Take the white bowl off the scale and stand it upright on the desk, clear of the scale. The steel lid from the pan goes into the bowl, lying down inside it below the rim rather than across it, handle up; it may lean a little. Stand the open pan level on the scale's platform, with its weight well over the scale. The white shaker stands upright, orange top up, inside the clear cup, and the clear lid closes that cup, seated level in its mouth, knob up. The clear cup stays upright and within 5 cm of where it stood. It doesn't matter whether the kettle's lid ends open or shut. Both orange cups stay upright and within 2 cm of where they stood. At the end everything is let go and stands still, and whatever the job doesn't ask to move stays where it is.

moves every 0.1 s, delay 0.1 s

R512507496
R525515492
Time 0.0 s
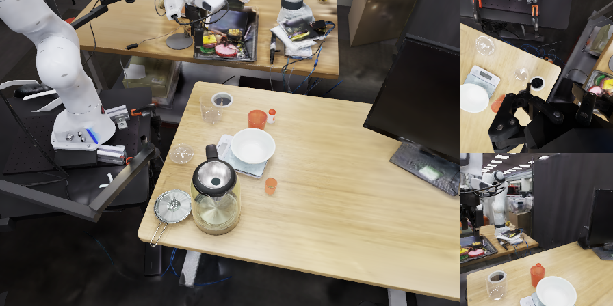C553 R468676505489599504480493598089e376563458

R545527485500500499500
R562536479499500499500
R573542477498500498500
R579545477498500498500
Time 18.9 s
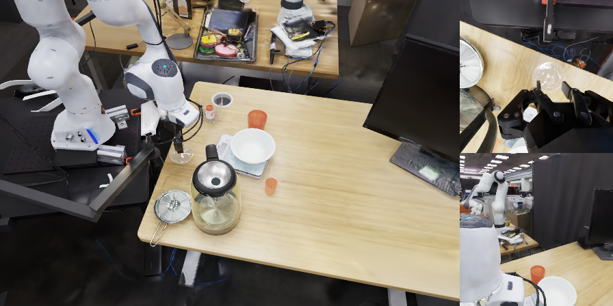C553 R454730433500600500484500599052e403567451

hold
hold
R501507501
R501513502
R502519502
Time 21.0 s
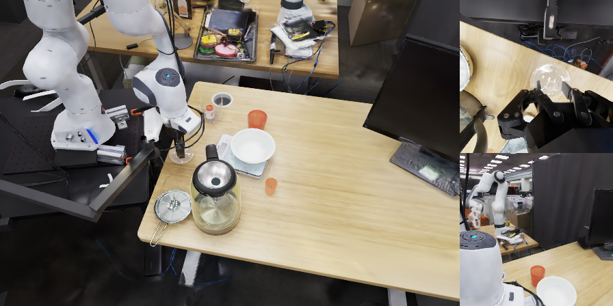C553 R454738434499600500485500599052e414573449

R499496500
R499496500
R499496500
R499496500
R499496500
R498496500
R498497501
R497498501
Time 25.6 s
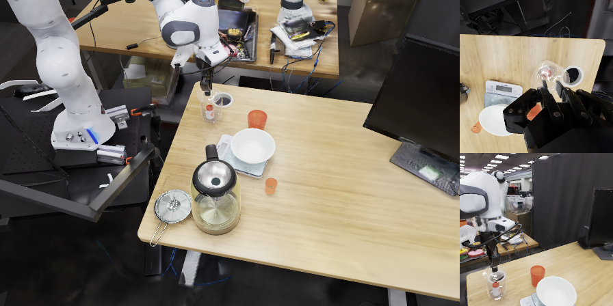C553 R479708481499600500517500599027e395565459

R506501505
R505502504
R504503503
R503503502
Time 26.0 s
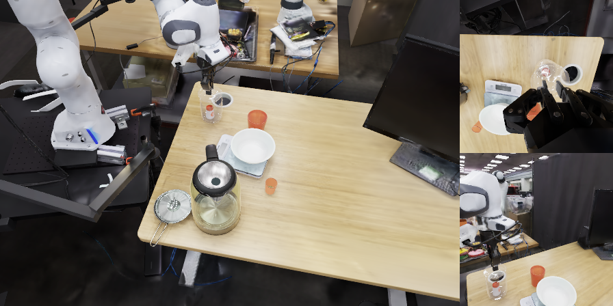C553 R480708482500600500519500598027e395566460

R502502501
hold
hold
hold
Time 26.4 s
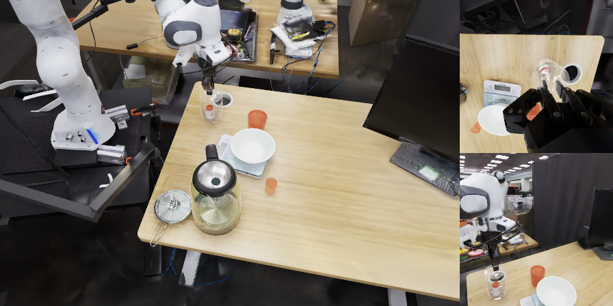C553 R481709483500600500519500598027e396566460

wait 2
R499503501
R498507502
R498508502
R498509501
R498507500
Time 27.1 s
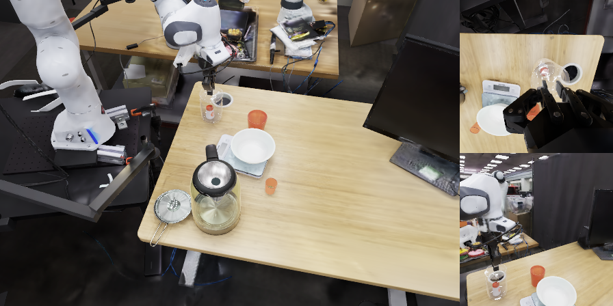C553 R481710483500600500519500598027e397566460

R498505499
R498503499
R498502499
R498502499
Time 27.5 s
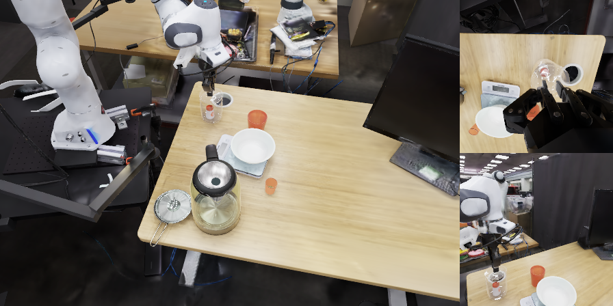C553 R481711483500600500519500598027e398567461

R498503499
R498503499
R498503499
R498505499
R498507500
R499509500
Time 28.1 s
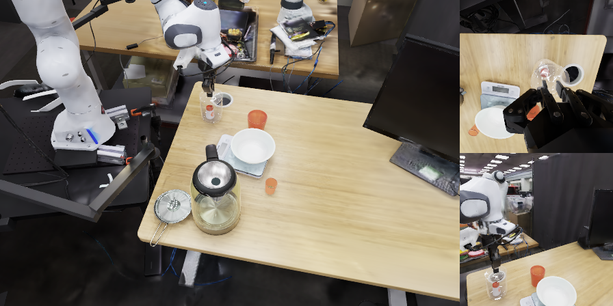C553 R481712483500600500519500598027e399567461

R499510500
R500509500
R500507500
R500504501
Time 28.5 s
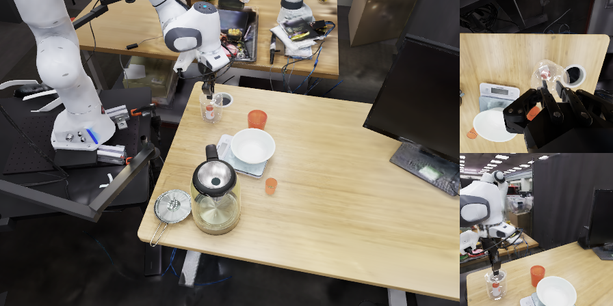C553 R481715483500600500520500598027e401567462

hold
hold
hold
R500501501500500500520
R500501501500500500520
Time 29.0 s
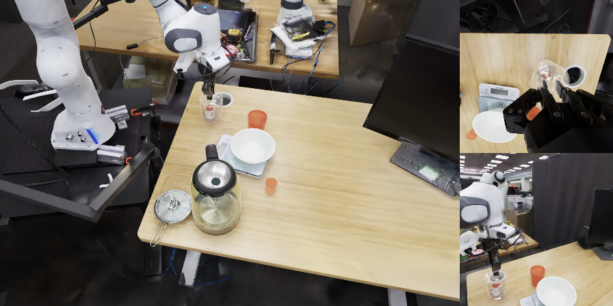C553 R481715483500600500520500598027e401568462

R500501500500500500520
R499501500500500500511
hold
hold
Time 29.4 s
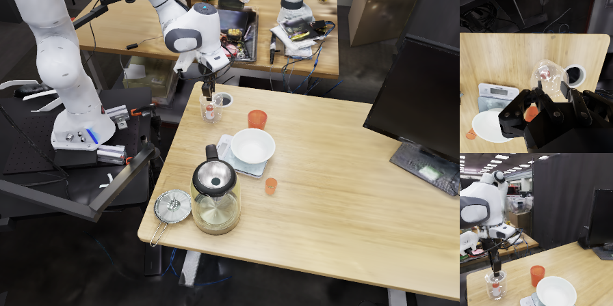C553 R481715483500600500520500598046e402568462

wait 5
R506489495498502501500
R513479490497505501500
R532475476492512503500
R550473462488518504500
R564476449484521506500
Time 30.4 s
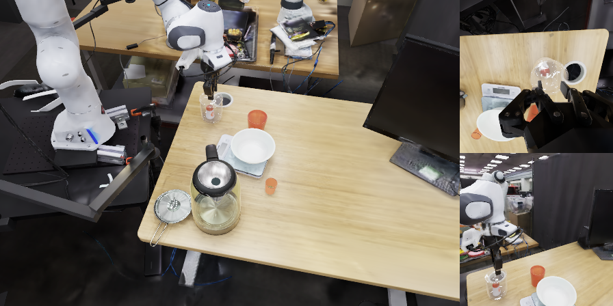C553 R486711481498600497529504595046e404568462

R572484443482523507500
R576495441481524509500
R577503441481524510500
R578511442480524512492
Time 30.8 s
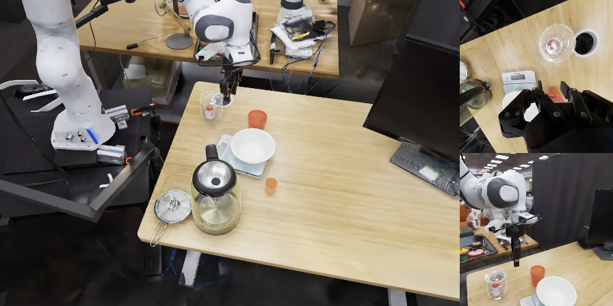C553 R501705469490599487549516586046e412573462

R579515441480523512492
R575520443480521512493
R571523446481519512500
R559524454484515510500
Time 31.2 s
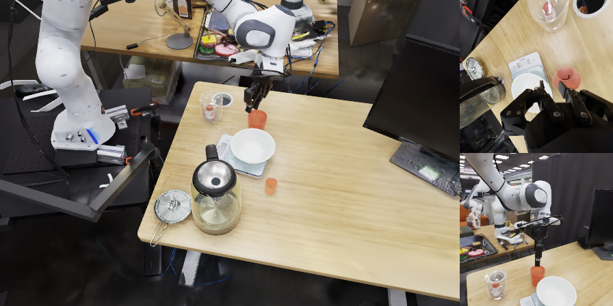C553 R520710456474594478564534569038e432588465

R549522462488511507500
R537516471491507504500
R527509477494505503500
R518499482495503502500
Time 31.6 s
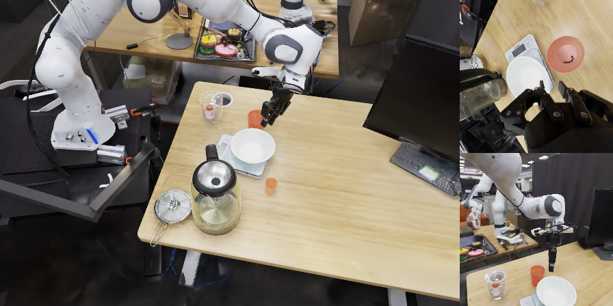C553 R533720448464589473568545558038e447608465

R512492485496503501500
R507489487496502500500
R504489488497502500500
R503489487497502501500
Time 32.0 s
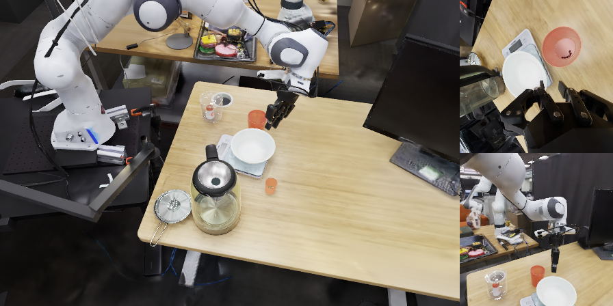C553 R536721447464589472568545558038e449612464

R502490487497502501500
R502491488497502501500
R502495491
R502499495
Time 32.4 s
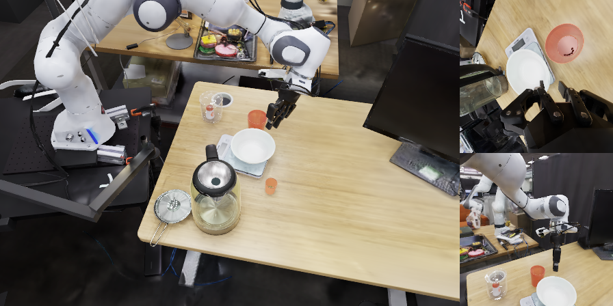C553 R536718445463588472568547556038e449612464

R501502498
R501503499
hold
hold
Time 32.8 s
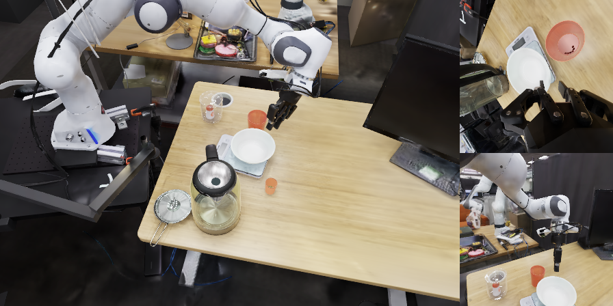C553 R536718444463588471569547555038e450613464

R500498499
R500497499
R499498499
R499498499
R499498499
R499499499
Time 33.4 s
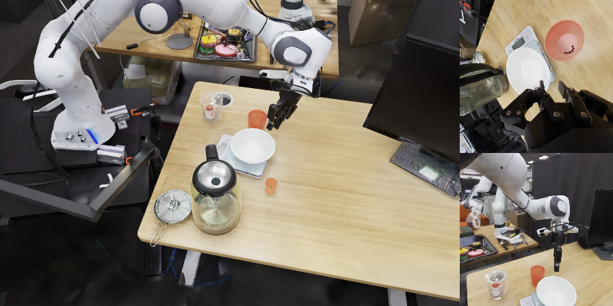C553 R537718444463588471569547555038e450614464

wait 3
R498499501
R498499501
R498499501
R496507499
R493514497
R490521496
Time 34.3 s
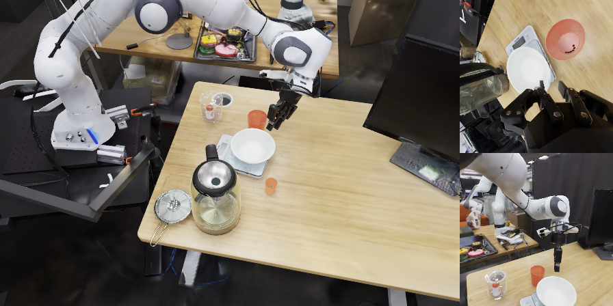C553 R536719444462588470568548555038e450614464

R490525494
R491525494
R493522494
R495517495
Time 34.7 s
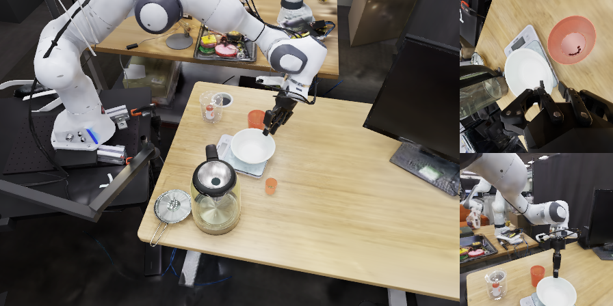C553 R533725443462587470568549555038e450614464

R498513495
R499510496
R501508497
R501506497
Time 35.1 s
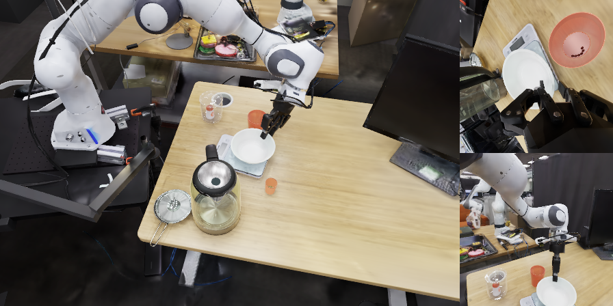C553 R531728442461587470568549555038e450614464

R502505497
R502505497
R502505497
R502505497
R501504497
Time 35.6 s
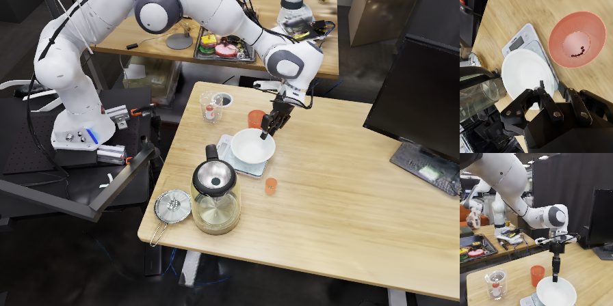C553 R532729442462588470568548555038e450614464

R501502498
hold
hold
hold
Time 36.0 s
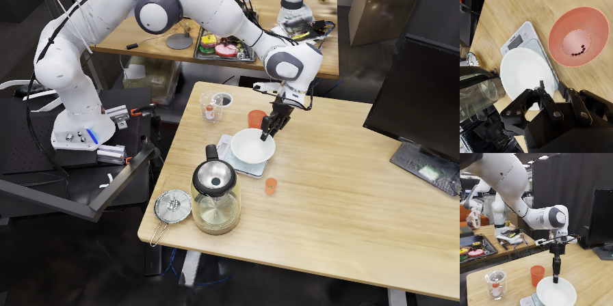C553 R532729441463588470568548555038e450614464

hold
R500499500500500500462
R500500500500500500462
R500500500500500500463
R500499500500500500480
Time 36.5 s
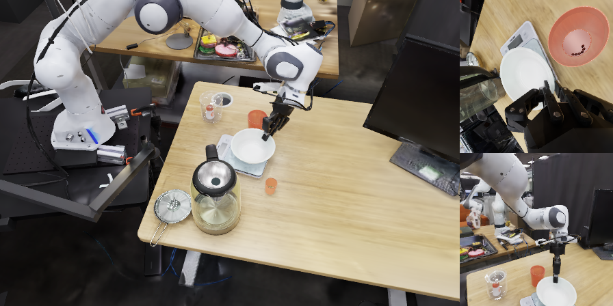C553 R532729441463588470568548555006e450614464

R500500500500500500495
R500500500500500500495
R500500500500500500495
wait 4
R492487500
R485474500500502500495
R459468502500505500495
R436463506500507500495
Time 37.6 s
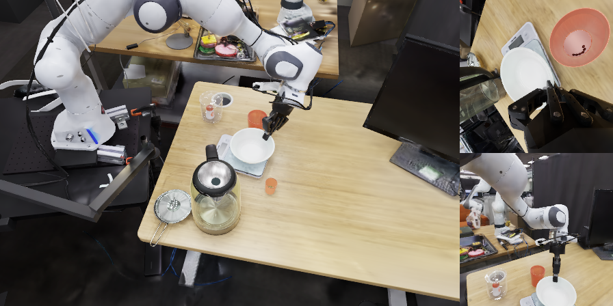C553 R530727441463588471570547554006e447609464

R416469513500508500495
R404475519500508500495
R399486518500507500495
R398496514500506500495
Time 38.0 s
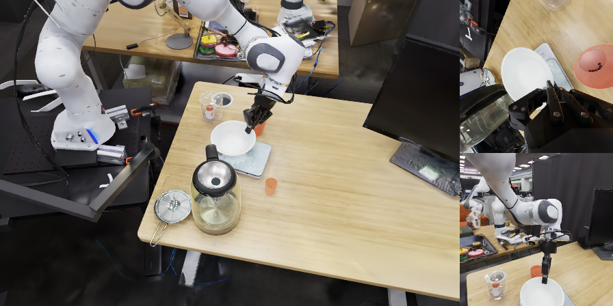C553 R512721444461588474574547548006e439595465

R403508505500505500495
R408516498500505500495
R426519494500504500495
R442519492500503499495
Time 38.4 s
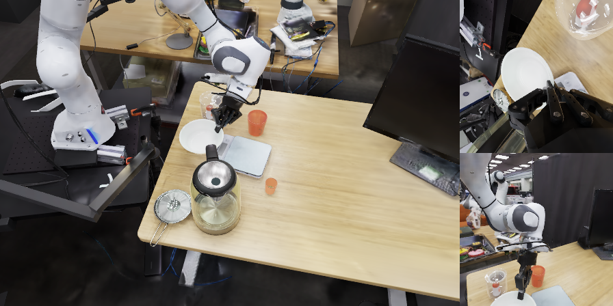C553 R485726447459588476576548544006e427583465

R463514493
R476509495
R488501497
R495496498
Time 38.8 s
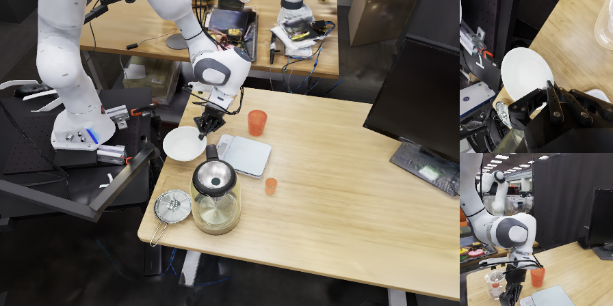C553 R472733445458588477577547543006e425581464

R499493499
R500492499
R500493499
R498494500
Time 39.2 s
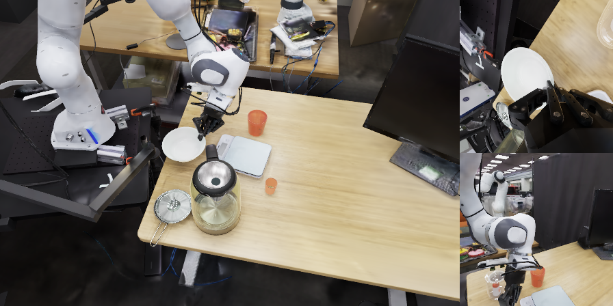C553 R472732445459588477577547543006e424580464

R497496500
R497498500
R498500500
hold
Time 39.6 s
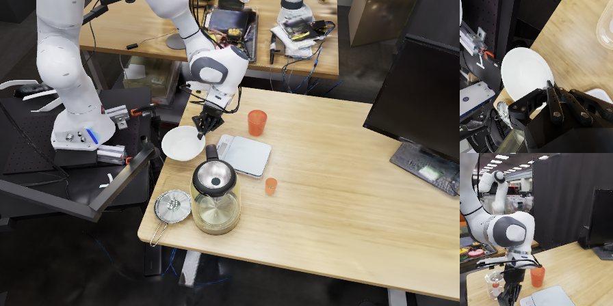C553 R471731445460589477578546543006e423579464

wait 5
R502506500
R502511500
R502514500
R502517500
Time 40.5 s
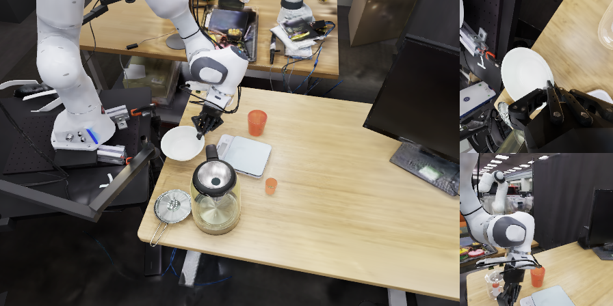C553 R471732444459588477577547543006e424580464

R503516500
R504514501
R505511502
R506509502
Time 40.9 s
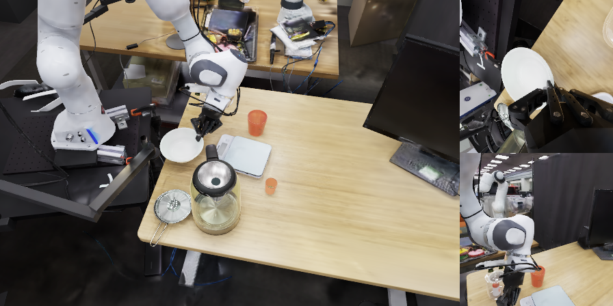C553 R470734444458588477577548543006e425581464

R506508502
R504506502
R502505503
R501503503
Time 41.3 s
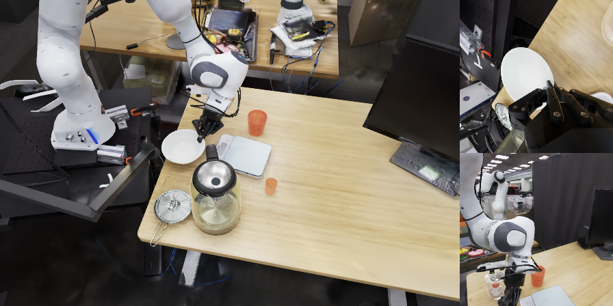C553 R471735444459588476577547543006e426582465

R501502503501501500528
R500502502501501500528
R500502502501501500528
R499502502501501500515
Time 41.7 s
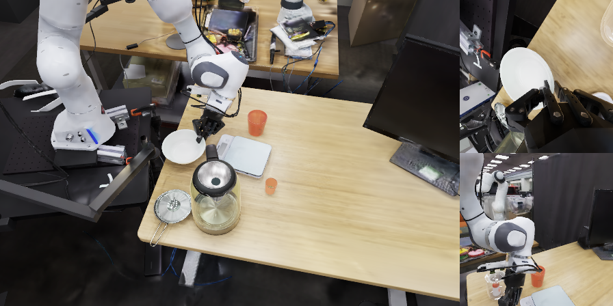C553 R472736444459588476577547543032e427582465

R499501501
R499501501
hold
hold
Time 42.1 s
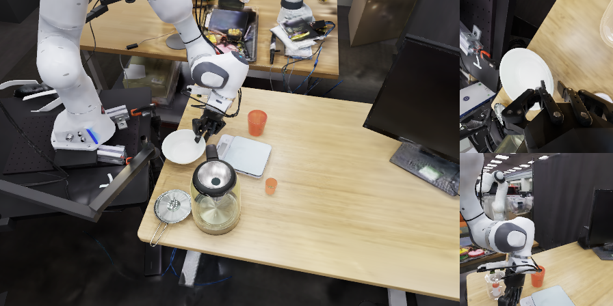C553 R471736444459588476577547542034e427582465

hold
hold
hold
hold
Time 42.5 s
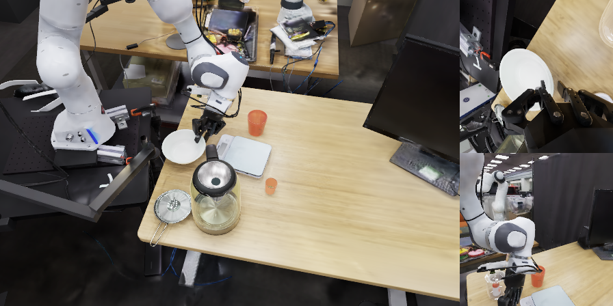C553 R471736444459588477578547542034e427582465

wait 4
R507489501502501496500
R514478502503502492500
R517468494506504482500
R516461486509506474500
R496459466510509469500
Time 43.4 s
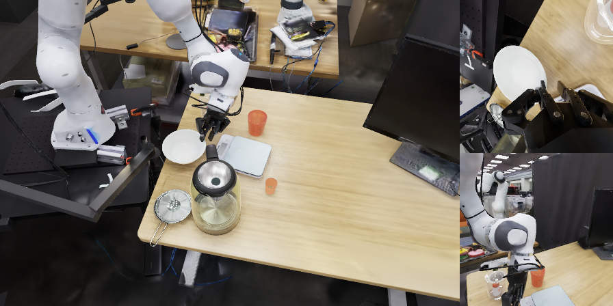C553 R478734444468593480583537542034e424580463

R474460451510510467500
R454467441507511471500
R442474440505510475500
R442484441501510480490
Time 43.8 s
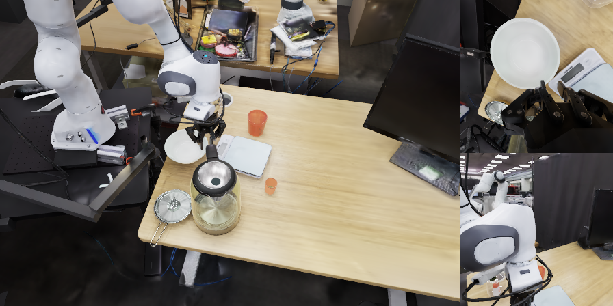C553 R474725424501599489595502531034e409570452

R447491442498510483490
R456497440495511486484
R462501438493513489494
R471503436490513493495
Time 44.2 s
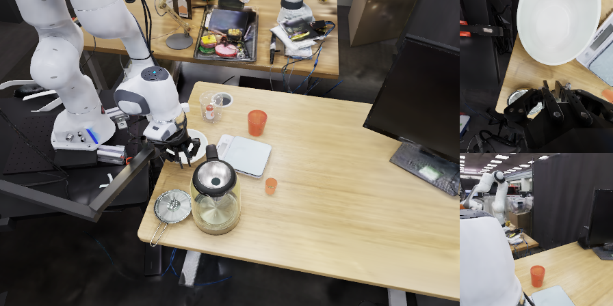C553 R461723405515598485597488519020e402568445

R476507434489513496500
R484508443490510499500
R489509451492507500500
R495507463495504501500
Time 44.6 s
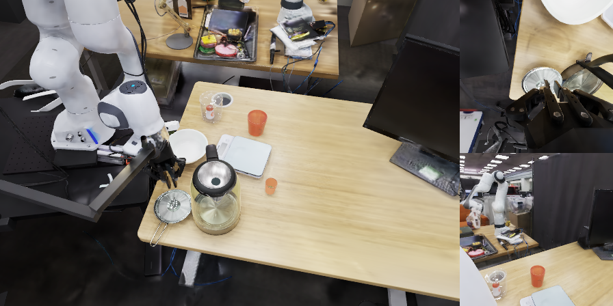C553 R452724384517595472599484507018e408571441

R499505473498503501500
R503503487
R504502497
R504502503
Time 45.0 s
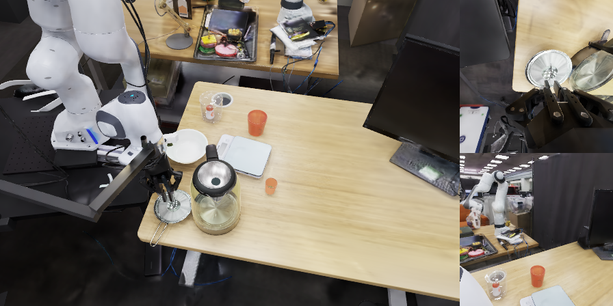C553 R451725376515594469599485503018e412573439

R503502506
R503502506
R503502506
R502501505
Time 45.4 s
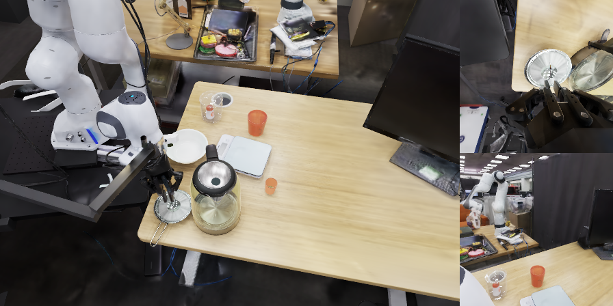C553 R452725377516594469599485504018e412573439

R502501503
hold
hold
hold
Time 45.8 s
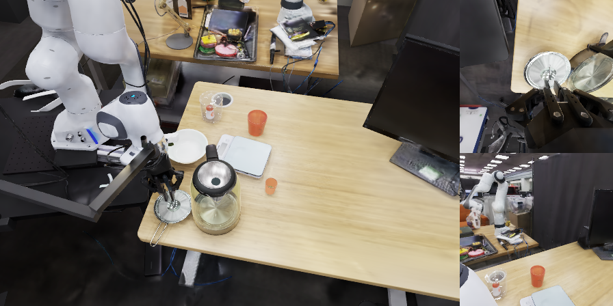C553 R452725377516594470599485505018e412573439

hold
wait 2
R502508499
R504516497
R504520495
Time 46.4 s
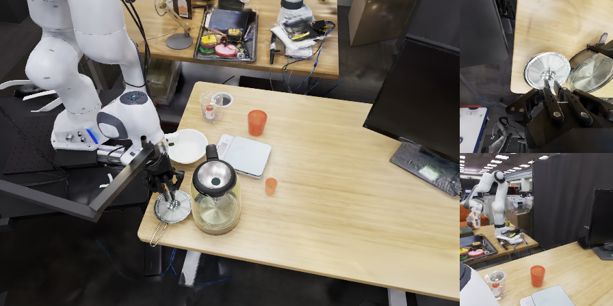C553 R452726378516594471599485504018e413574438

R505522492
R504519492
R504516493
R503510495
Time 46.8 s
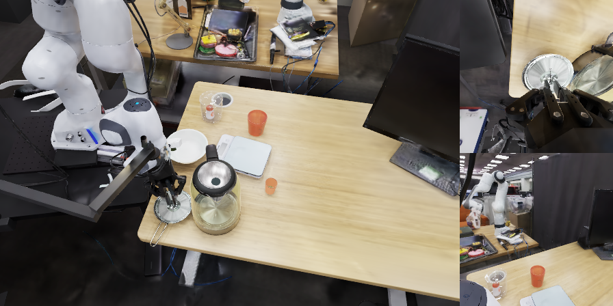C553 R453732376515595471599486504018e418577435

R503506496
R502503498
R502501498
R502500499
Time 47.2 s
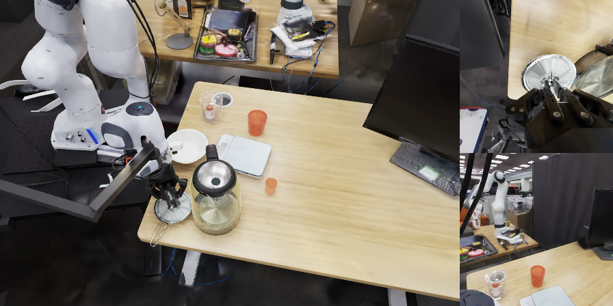C553 R453733376514595471599486504018e421579434

R502500499
R501500499
R501500499
hold
hold
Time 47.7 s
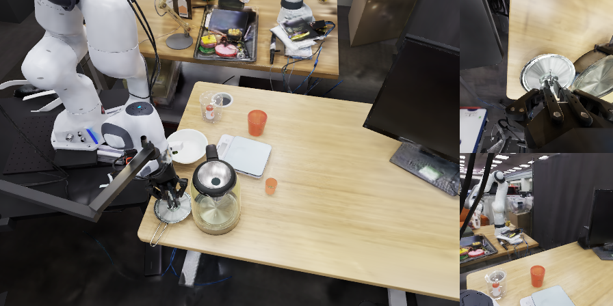C553 R454733376515594470599485504018e421579434

hold
hold
hold
hold
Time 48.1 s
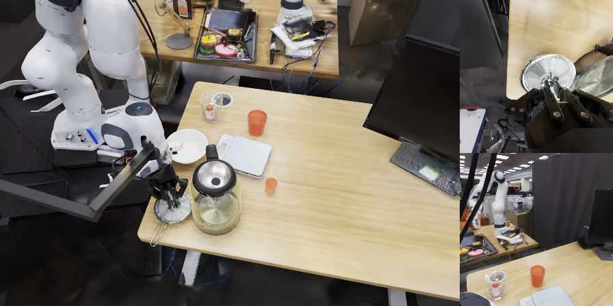C553 R454734376516594470599485504018e422580434

hold
R500499500499500499482
R500499500499500499482
R499499500500500500484
hold
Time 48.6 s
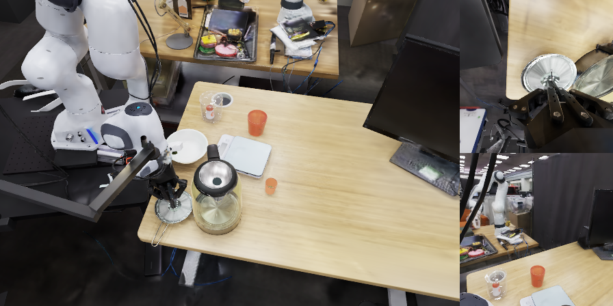C553 R454733376516594470599485505004e422580434

hold
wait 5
R498488508500501500496
R497476515500503500496
R495471532500507500496
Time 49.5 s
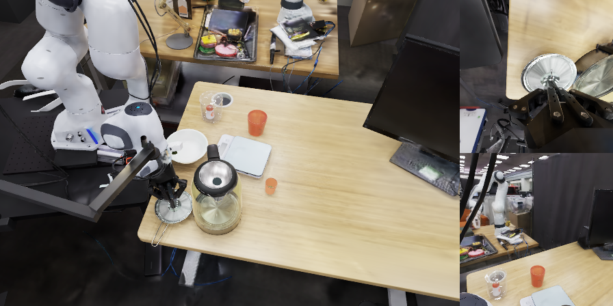C553 R454733375516594469599485504004e421579435

R494469549501510500496
R494474561502510499496
R494481565503510499496
R494485557503509499496
